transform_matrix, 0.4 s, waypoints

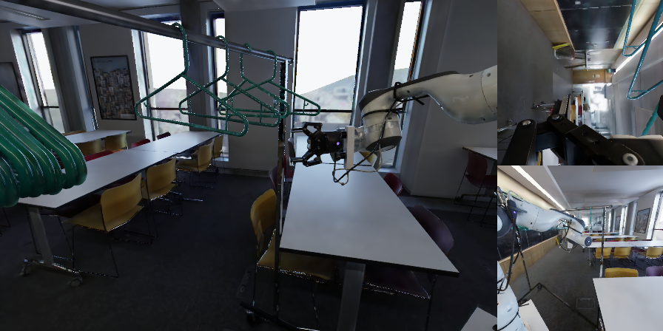R 617 165 557, 40 92 -5, 7 3 100, 88. Camera 48 703 732, 80 -53 -30, -55 -83 -1
matrix: -0.915 0.070 0.397 0.617 0.399 0.026 0.916 0.165 0.053 0.997 -0.052 0.557; gripper: 0.088

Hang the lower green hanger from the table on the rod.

matrix: -0.917 0.032 0.397 0.608 0.397 -0.007 0.918 0.163 0.032 0.999 -0.006 0.563; gripper: 0.087
